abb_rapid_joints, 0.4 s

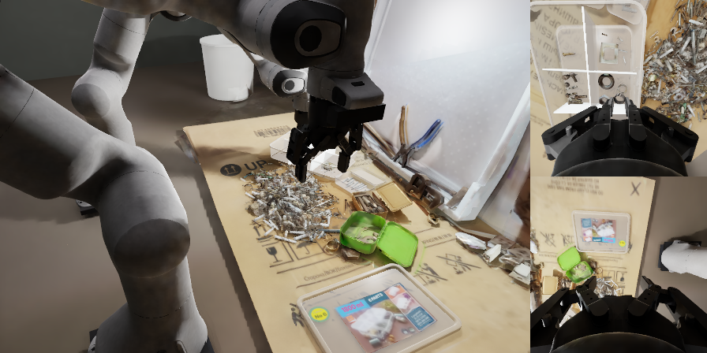R joints 0 -39 0 -153 0 112 45, 329 -303 302, -3 1 -100, -100 1 3, 85. L joints -20 30 9 -112 -6 141 10, 602 189 65, -1 1 -100, -88 -47 1, 22. Camera -20 -766 647, 38 76 -53, 90 -44 0
T_ROB_R: MoveAbsJ [-0.2,-39.4,0.2,-152.7,0.4,111.6,45.3], vmax, fine, tool0;
T_ROB_R: g_MoveTo 85.0;
T_ROB_L: MoveAbsJ [-19.6,29.7,8.9,-112.5,-6.2,140.8,9.9], vmax, fine, tool0;
T_ROB_L: g_MoveTo 22.0;

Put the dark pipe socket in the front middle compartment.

T_ROB_L: MoveAbsJ [-18.3,31.4,8.6,-112.3,-6.8,143.1,11.5], vmax, fine, tool0;
T_ROB_L: g_MoveTo 0.3;
